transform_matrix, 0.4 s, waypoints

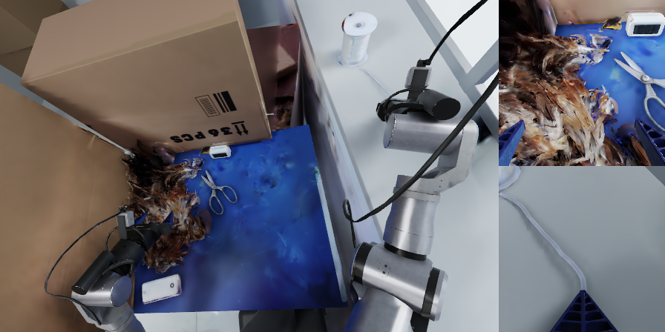R 603 -584 240, 71 -30 -64, -39 -92 0, 0. L 436 236 168, 79 -8 -60, -11 -99 -1, 103. Camera 252 -258 850, 39 19 -90, -12 -96 -25
right matrix: 0.591 -0.390 0.706 0.603 -0.250 -0.921 -0.300 -0.584 0.767 0.001 -0.642 0.240; gripper: 0.000
left matrix: 0.598 -0.113 0.793 0.436 -0.079 -0.993 -0.082 0.236 0.798 -0.013 -0.603 0.168; gripper: 0.103

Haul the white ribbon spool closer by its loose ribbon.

right matrix: 0.622 -0.381 0.684 0.590 -0.255 -0.925 -0.282 -0.586 0.740 0.001 -0.673 0.241
